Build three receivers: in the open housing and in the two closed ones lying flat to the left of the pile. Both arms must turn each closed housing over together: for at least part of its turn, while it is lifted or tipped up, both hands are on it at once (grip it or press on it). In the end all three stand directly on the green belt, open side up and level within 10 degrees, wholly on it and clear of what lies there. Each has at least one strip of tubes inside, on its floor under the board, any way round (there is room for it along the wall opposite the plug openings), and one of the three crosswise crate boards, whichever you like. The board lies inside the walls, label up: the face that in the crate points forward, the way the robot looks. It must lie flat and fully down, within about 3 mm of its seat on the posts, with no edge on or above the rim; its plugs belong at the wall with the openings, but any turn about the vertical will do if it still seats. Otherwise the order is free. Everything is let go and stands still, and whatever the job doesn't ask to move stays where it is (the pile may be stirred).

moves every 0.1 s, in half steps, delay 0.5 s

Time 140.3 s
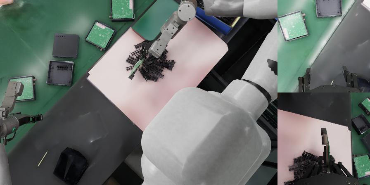C581 R496749323444570456421470554014e606674342 L396749270502597526600500492072e423658185

R429504498516500504490
R432502495514500505490
R431502494516498507490
R428508497518498507490
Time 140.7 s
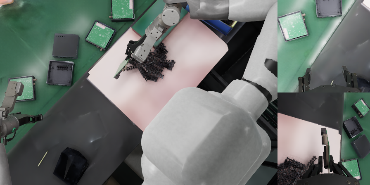C581 R484749323442572461422464550014e599680344 L396749270502597526600500492072e423658185

R432506495517498505490
R433510497517500505490
R428514497520500508490
R435514493518498507490
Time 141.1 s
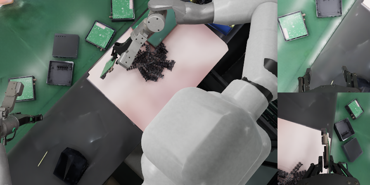C581 R468750323439574471423454544014e587687345 L396749270502597526600500492072e423658185

R438518492518498507490
R432522495521498510490
R438522492519498510490
R439524494519498510490
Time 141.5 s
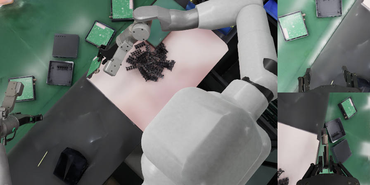C581 R455753323436575481425445537014e575692344 L396749270502597526600500492072e423658185

R436528497520500511490
R441528495516500510490
R440530492516498510490
R439530497519498512490
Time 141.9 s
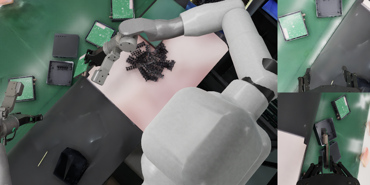C581 R442757323431572492429435527014e564696342 L396749270502597526600500492072e423658185

R446530492516496512490
R469522495509498506490
R476520496507498504490
R472516498507498507490
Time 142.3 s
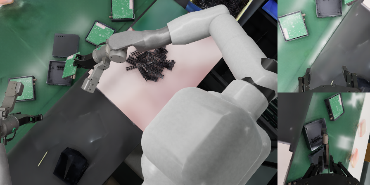C581 R431762323426568500434428519014e556699338 L396749270502597526600500492072e423658185

R474516495506498506490
R479514496504500504490
R483512497504500504490
R487510496
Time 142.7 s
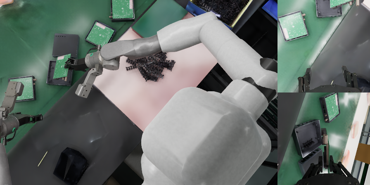C581 R421767322421562505439422511014e548702334 L396749270502597526600500492072e423658185

R490510496503498503490
R490506496
R491508497501498501490
R490506496503500503490
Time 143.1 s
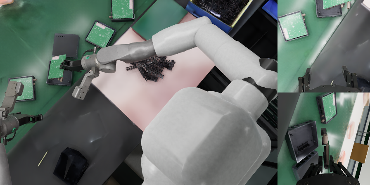C581 R417769322419559507442419508014e545703331 L396749270502597526600500492072e423658185

R491506497
R496506496
hold
hold
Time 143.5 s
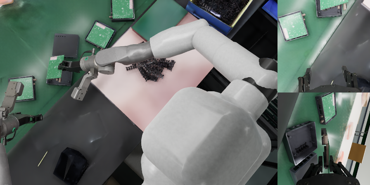C581 R415770322418557507443418506014e543704330 L396749270502597526600500492072e423658185

hold
hold
hold
hold
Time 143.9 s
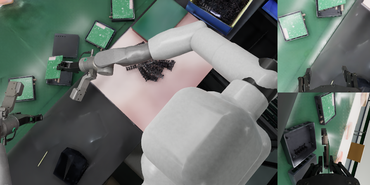C581 R414771322418557508443418506014e542704328 L396749270502597526600500492072e423658185

hold
R503518497501498496490
R506534497500498492490
R508542497498498487490
R508544497500498486490
R494532500500498492490
R480520503
R476516507
R476516505
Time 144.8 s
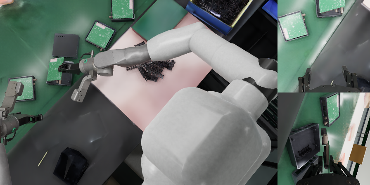C581 R415777321421561506439421505014e540705327 L396749270502597526600500492072e423658185

R487508504500502500516
R494500503500502500516
R499498504500500500513
hold
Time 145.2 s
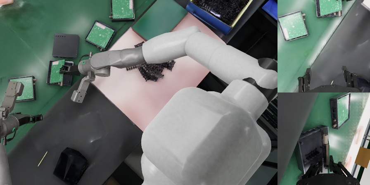C581 R413782320423564505436423504014e536705324 L396749270502597526600500492072e423658185

hold
hold
hold
R504512501498502484500
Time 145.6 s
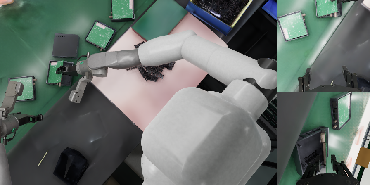C581 R411784320423564505436423504028e533705322 L396749270502597526600500492072e423658185

R507524501497502469500
R510520496498498465500
R518518498498498465500
R530496498500500475500
R535472498500500483500
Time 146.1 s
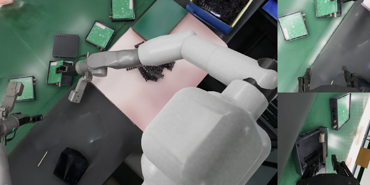C581 R412785321427568506433426506028e531703321 L396749270502597526600500492072e423658185

R540444497500498500500
R537422497502500516500
R527426495500500511515
R514438491500498503515
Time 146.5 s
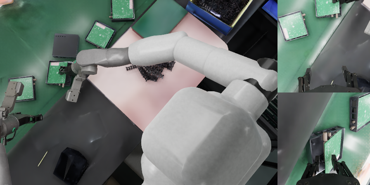C581 R418787320446584504416446507028e529699323 L396749270502597526600500492072e423658185

R504436496500498500525
R506438500500498500517
R503462500500500500510
R500486500
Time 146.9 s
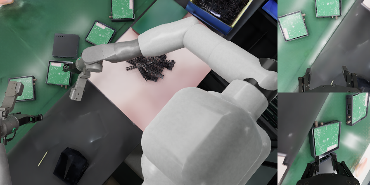C581 R424776320442582505419442507033e535697331 L396749270502597526600500492072e423658185

hold
hold
hold
hold
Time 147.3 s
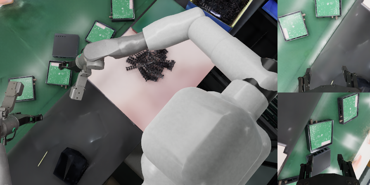C581 R425765320442581504419442506057e538694335 L396749270502597526600500492072e423658185

hold
hold
hold
hold
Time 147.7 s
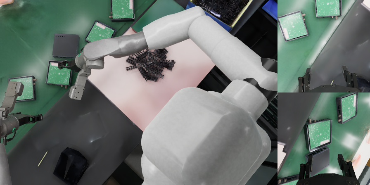C581 R425765320442582504419442506057e538694335 L396749270502597526600500492072e423658185

hold
hold
hold
hold
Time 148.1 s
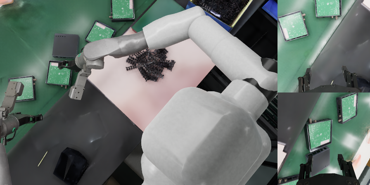C581 R425765320442582504419442506057e538694335 L396749270502597526600500492072e423658185

hold
hold
hold
hold
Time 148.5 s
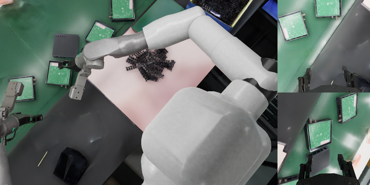C581 R425765320442582504419442506057e538694335 L396749270502597526600500492072e423658185

done
